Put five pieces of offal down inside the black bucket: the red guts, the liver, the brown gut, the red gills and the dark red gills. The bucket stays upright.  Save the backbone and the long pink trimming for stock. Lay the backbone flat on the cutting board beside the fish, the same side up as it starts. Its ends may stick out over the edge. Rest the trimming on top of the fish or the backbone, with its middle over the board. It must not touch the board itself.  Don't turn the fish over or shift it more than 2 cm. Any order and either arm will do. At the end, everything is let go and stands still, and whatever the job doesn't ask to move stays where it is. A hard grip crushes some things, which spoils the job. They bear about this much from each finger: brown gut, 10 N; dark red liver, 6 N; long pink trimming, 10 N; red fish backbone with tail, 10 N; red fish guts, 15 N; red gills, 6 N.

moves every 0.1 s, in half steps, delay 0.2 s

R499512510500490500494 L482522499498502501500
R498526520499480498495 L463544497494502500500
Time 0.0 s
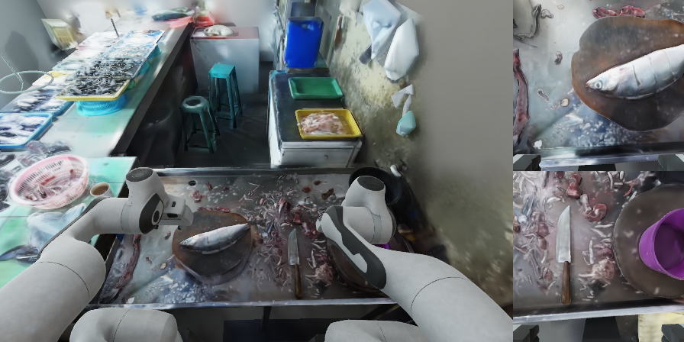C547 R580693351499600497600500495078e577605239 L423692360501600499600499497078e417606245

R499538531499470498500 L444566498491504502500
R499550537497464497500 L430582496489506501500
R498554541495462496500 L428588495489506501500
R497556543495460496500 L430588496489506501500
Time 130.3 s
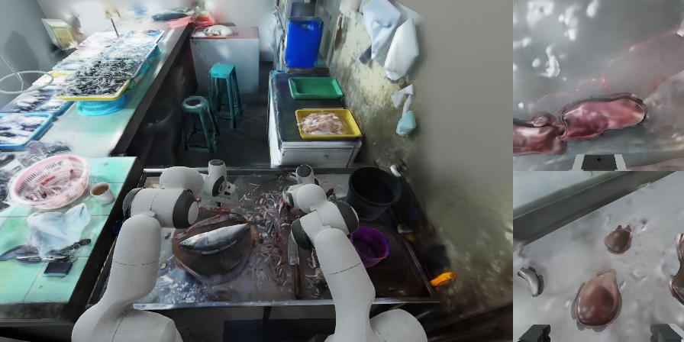C547 R580768469525589538583500444065e558670348 L455767435496598483597500476000e432646350

L501496496
L501496496
L499496496
L499496496
L499496496
L499496496
L499496496
L499496496
L499498496
L499498496
L499498496
L499500496
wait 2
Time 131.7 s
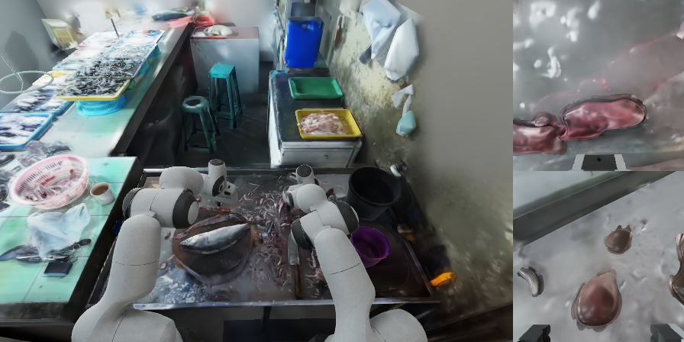C547 R580768469525589538583500444065e558670348 L455767435496599483597500477000e432645350

hold
hold
hold
R503504505
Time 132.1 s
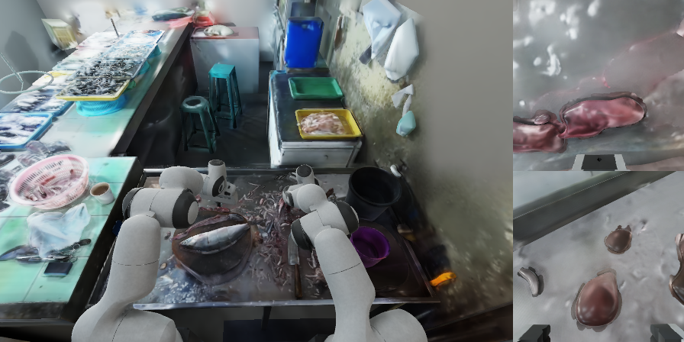C547 R580768469526589538583500444065e558670348 L455767434496599483597500477000e432645350

R503508509
R507512512500498500500
R507516517
R508516523500496500500
R508518528
R508518528
R508518528500494500500
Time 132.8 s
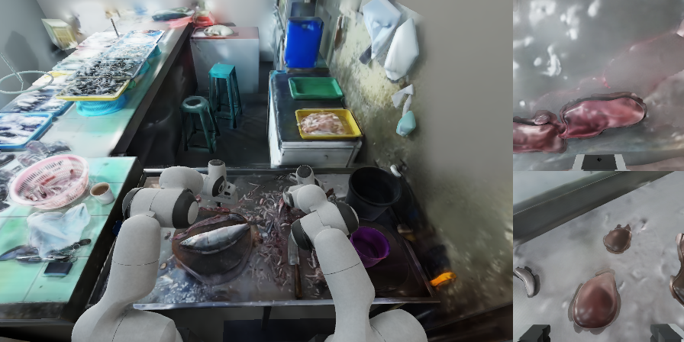C547 R581770469526589538583499445065e559672349 L454767434496599483597500477000e432645350

R507520527
R507520527499494502500
R507520527499494504500
R507520527497494503500
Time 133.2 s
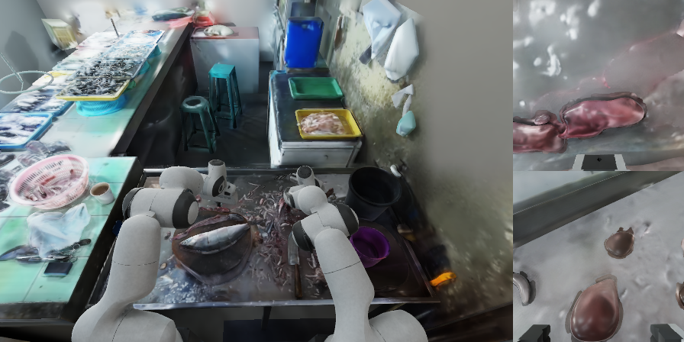C547 R582772471526588539584499446065e560675350 L455767434496599483597500477000e432645350

R505520526497494503500
R505520526497494503500
R502516521497494503500
R501518519496494505500
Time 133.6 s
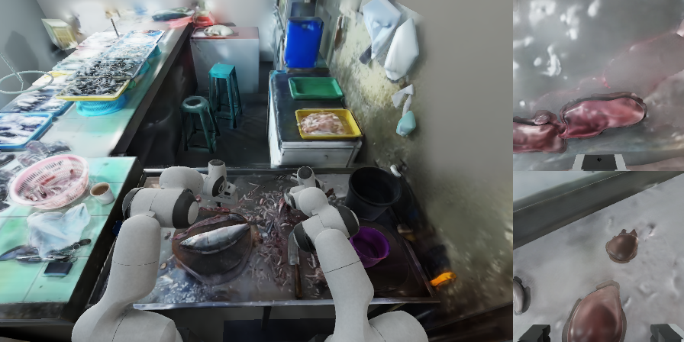C547 R583774473527588540585499447065e562679350 L455767434496599483597500477000e432645350

R501520517496496505500
R502522515496496505500
R502522515496496505500
R500522513496496505500
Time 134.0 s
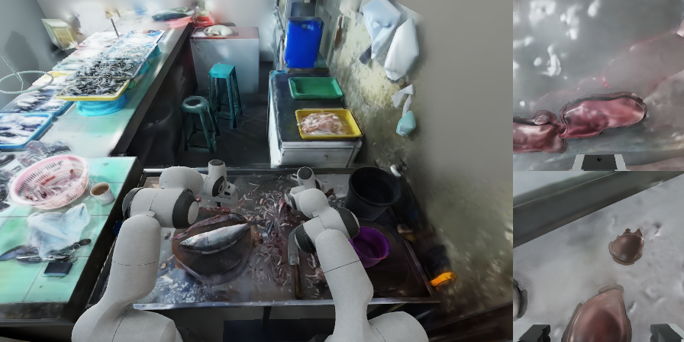C547 R583776475526588541585499447065e563682350 L455767434496599483597500477000e432645350

R498520512494496505500
R499518510494498505500
R499514510496498505500
R499512510
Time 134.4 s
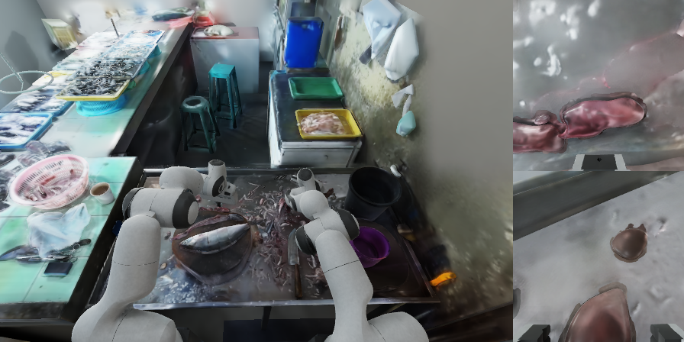C547 R583779475526588540585499448065e564685350 L455767434496599483597500477000e432645350

R501510511
R502510509
R502510509
R500510508
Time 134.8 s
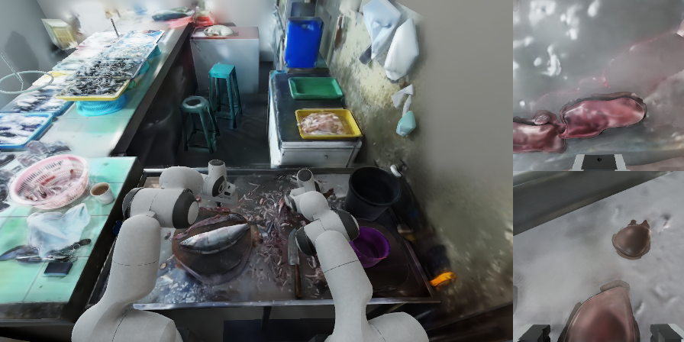C547 R583780475526588541585499448065e565687350 L455767434496599483597500477000e432645350

R500510508
R500510508
R500510508
R500510508
